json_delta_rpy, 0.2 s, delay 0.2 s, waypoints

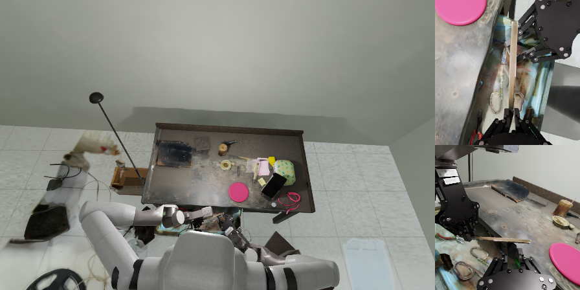R 263 -60 62, 74 62 -26, 67 -71 20, 19. L 241 45 36, 11 -46 -88, -97 -25 0, 9. Camera 56 -24 1249, 48 0 -88, 5 -100 2

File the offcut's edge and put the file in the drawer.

{"right": {"position": {"x": -0.1, "y": 0.1, "z": -0.3}, "rotation": {"roll": -0.5, "pitch": 0.0, "yaw": 0.3}, "grip": 0.00}, "left": {"position": {"x": 13.4, "y": -50.5, "z": 32.6}, "rotation": {"roll": 3.2, "pitch": 0.3, "yaw": -0.6}, "grip": 0.00}}
